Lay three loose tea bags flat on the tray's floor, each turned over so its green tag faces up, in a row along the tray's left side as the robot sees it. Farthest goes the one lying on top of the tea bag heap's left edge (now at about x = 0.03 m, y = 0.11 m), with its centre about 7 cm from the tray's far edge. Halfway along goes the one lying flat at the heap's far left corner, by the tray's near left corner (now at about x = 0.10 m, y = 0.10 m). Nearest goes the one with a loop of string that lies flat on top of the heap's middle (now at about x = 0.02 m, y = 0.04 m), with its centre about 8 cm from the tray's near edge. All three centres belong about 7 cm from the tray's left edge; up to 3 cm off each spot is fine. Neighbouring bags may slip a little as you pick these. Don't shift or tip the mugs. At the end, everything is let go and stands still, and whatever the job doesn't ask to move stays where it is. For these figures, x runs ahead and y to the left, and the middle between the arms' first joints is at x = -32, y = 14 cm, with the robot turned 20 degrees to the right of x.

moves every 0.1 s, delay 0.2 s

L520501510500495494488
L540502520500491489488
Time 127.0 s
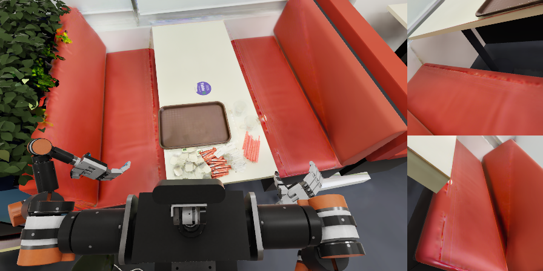C561 R612769343498563578400503496142e620762258 L369766361494535593595531495144e337744297

L546501519499490487493e522511505
L546500516497489487491e521510504
L545500512494490488489
L545498510493490488493
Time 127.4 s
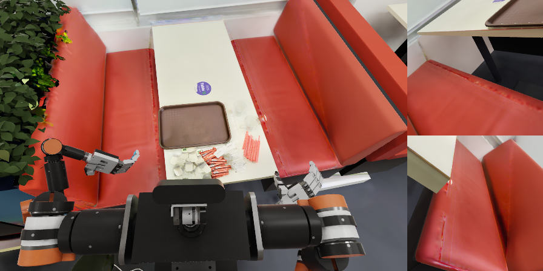C561 R612769343498563578400503496142e620762258 L384767369486538592598516509122e345748299

L544495507492490489489
L544494504491491489492
L543493502491492489490
L543493499490492489492
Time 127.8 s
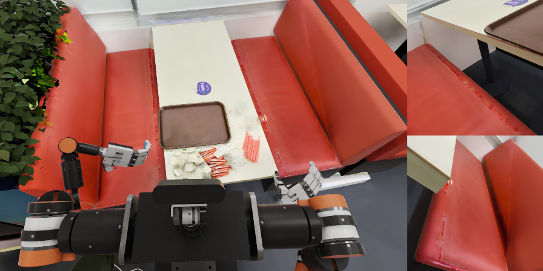C561 R612769343498563578400503496142e620762258 L400767373480549584597502522107e357752302

L543491497488493490490
L542489495488494490493
L541487492488494491489
L541487489486495491493
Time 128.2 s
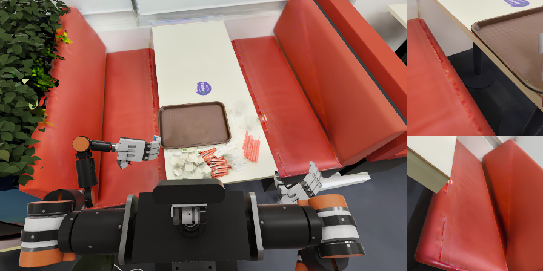C561 R612769343498563578400503496142e620762258 L421763373479568570592490537087e372754305

L540485488486496491492
L539484486486497492493
L538483483486498492489
L536482481485498493493
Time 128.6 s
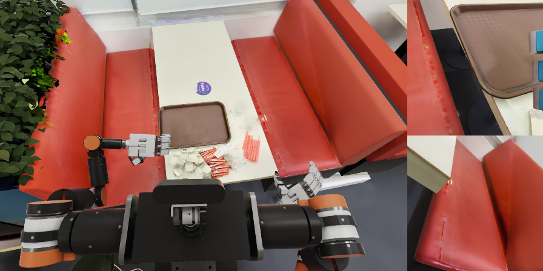C561 R612769343498563578400503496142e620762258 L439757369485584552587486547070e385753307

L534482480484498494500
L533481479484499494500
L530481476484500495500e510495502
L528481475484501496500e505496503
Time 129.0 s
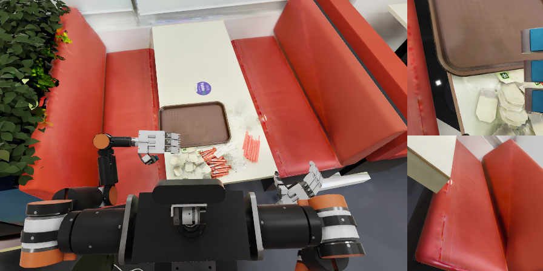C561 R612769343498563578400503496142e620762258 L454750360494595530584489553057e395751308

L522484474484502498500
L519485473484502499500
L511492485492501500500
L503498497e495500502
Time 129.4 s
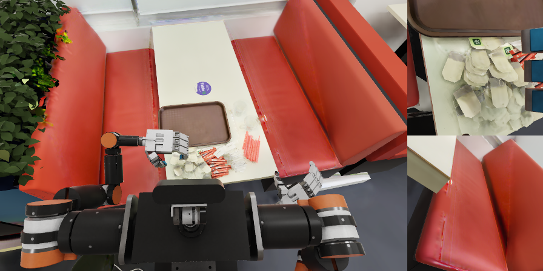C561 R612769343498563578400503496142e620762258 L465742349500600504584498553058e400749309

Le492501502
hold
hold
hold
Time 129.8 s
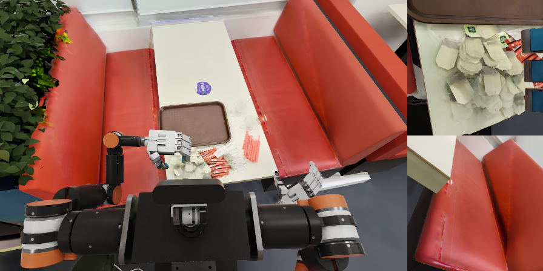C561 R612769343498563578400503496142e620762258 L467741347500600500585500553058e400749309

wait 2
L497505500504499496506
L494510500509498493506
L491517499512496490511
L489520499515495488509e479527459
L488524498514494489512e478525454
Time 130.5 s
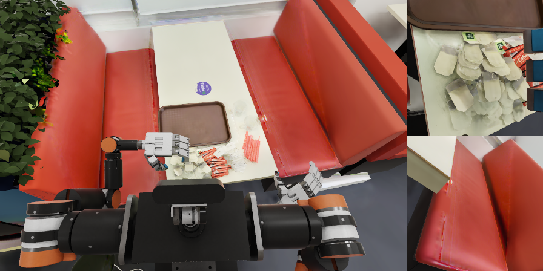C561 R612769343498563578400503496142e620762258 L466744348507599511583488554064e398754302

L488527497514494489510
L488529497515494489513
L488532497514494489510
L489539497513493489512
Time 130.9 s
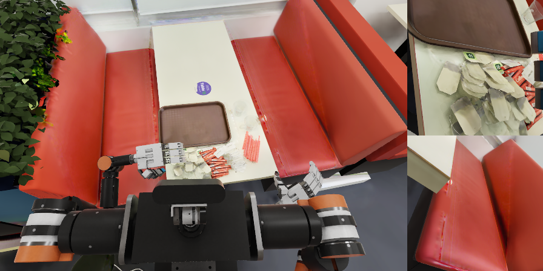C561 R612769343498563578400503496142e620762258 L461754348521590538574460554079e393763283

L489545498513492489509
L492543497509495492508
L495539497505497495505
L498529499503498497500
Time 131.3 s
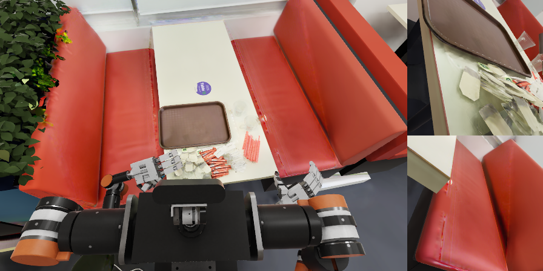C561 R612769343498563578400503496142e620762258 L456768348528576559562439550092e393766267

L499522499
L500515500
L500511500
L497508499
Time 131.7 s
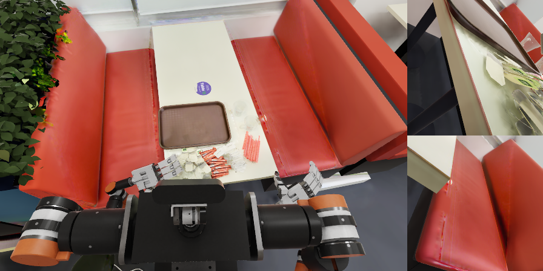C561 R612769343498563578400503496142e620762258 L455782347530571563557434548095e393766265

L495507499
L489505499
L484503498
L480502497
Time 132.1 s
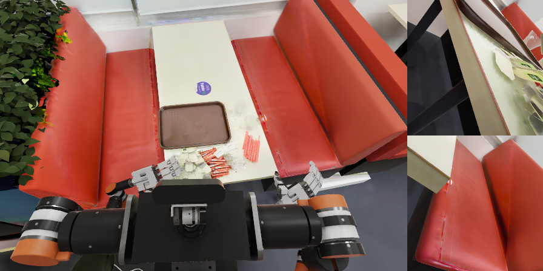C561 R612769343498563578400503496142e620762258 L453785346530571563557433548096e392766266

L477502496
L483503498500502500496
L491503501499504499500
L496504503498505499491
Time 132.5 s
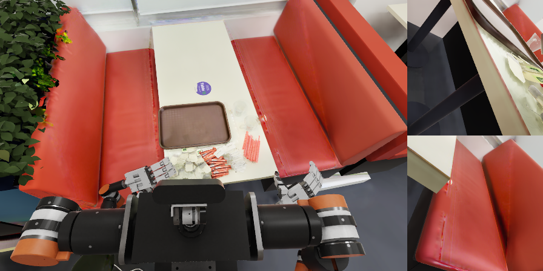C561 R612769343498563578400503496142e620762258 L446786345530571563557433548098e387766265

L499505503497506499493
L500503503497508499490
L501501503497509499491
L500499503497509499490
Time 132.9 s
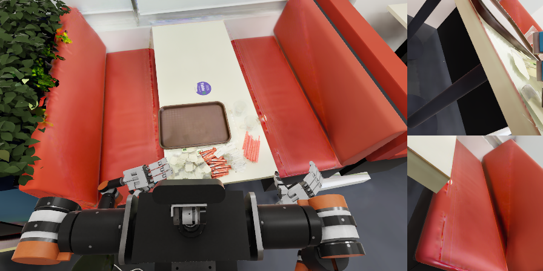C561 R612769343498563578400503496142e620762258 L443788346537573558560434545081e384766273

L499497502496508499491
L499498502498504499500
hold
hold
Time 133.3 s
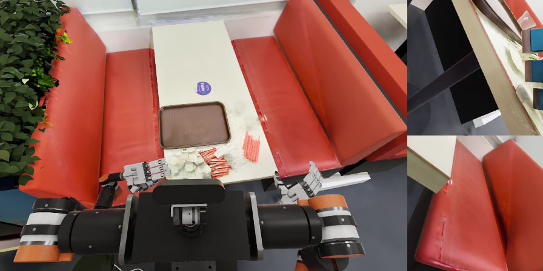C561 R612769343498563578400503496142e620762258 L443787346545574549564435541063e381764283

hold
hold
L505496500
L509492501
L512494500
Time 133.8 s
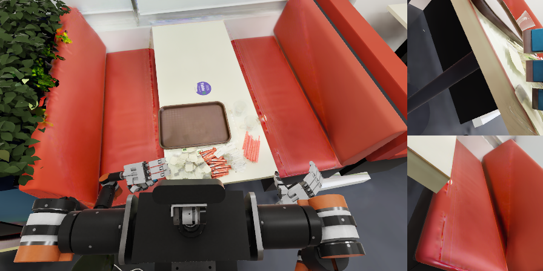C561 R612769343498563578400503496142e620762258 L444787347546574549564434540064e381764284

L514498499
L506503498
L498507499
L493506499
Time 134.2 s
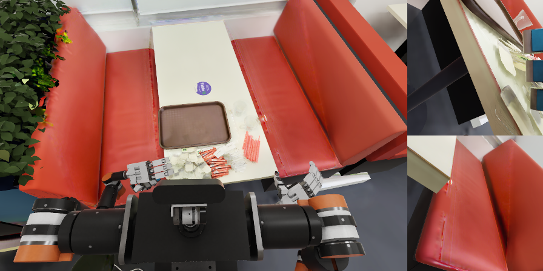C561 R612769343498563578400503496142e620762258 L448785347546574549564434540063e383764283

L490503498
L489502499
L490501499
L501498500499504501487
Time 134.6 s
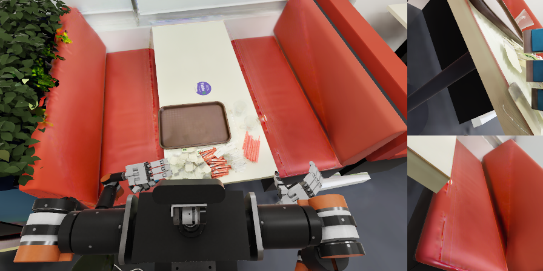C561 R612769343498563578400503496142e620762258 L445787346546574549564434540064e382764284

L511495502499507502487
L514494502499508503491
L514494502499508502488
L512496502499507502491
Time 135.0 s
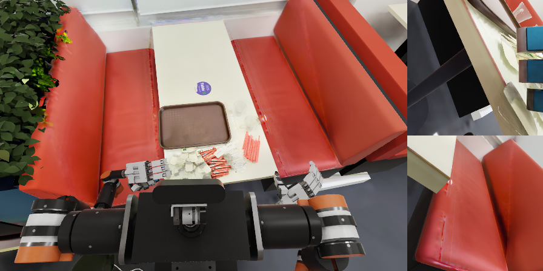C561 R612769343498563578400503496142e620762258 L447786346547576545568436536045e381763288

L510497501500507502489
L509498501500504501494
L509499500500501500493
L505500500
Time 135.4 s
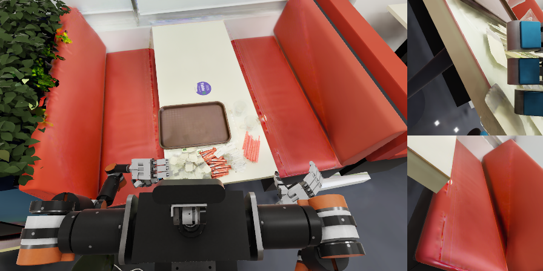C561 R612769343498563578400503496142e620762258 L451785347549577539573438530026e383760295

hold
hold
hold
L502500500500500500494
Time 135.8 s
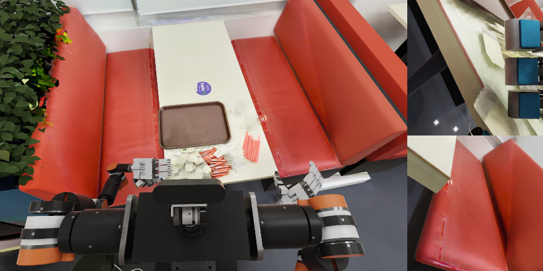C561 R612769343498563578400503496142e620762258 L453784347550577539573438529018e384759296

L505499500500500500494
L504499499
L502500499
L501499499499500500488
L500497500499500500488
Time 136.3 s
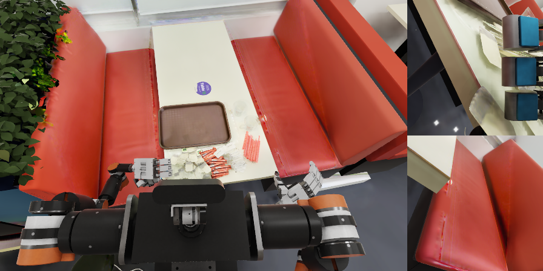C561 R612769343498563578400503496142e620762258 L454784347550577539573438529012e385759295

L500496500
L500495500
L500492501500499501500
L501488501
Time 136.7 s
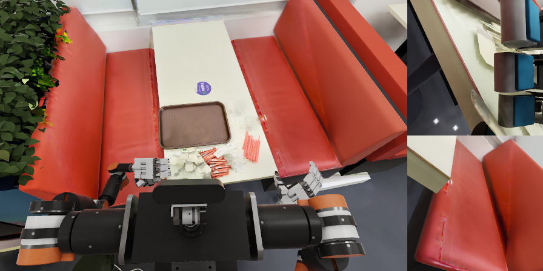C561 R612769343498563578400503496142e620762258 L455783347550578538573439530000e385760294

L503486503499497503500
L505485505498495506500
L506488505498494507500
L506492505498493507500
